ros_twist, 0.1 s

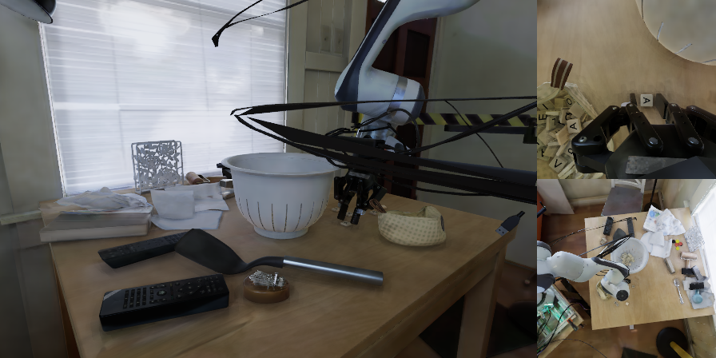R 497 -281 20, 23 33 -91, 80 -60 -1, 35. Camera 503 455 275, 24 -94 -23, -97 -25 1

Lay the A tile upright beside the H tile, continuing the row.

twist: {linear: {x: -0.001, y: 0.004, z: 0.000}, angular: {x: 0.00, y: 0.00, z: 0.00}}
gripper: {position: 0.035}
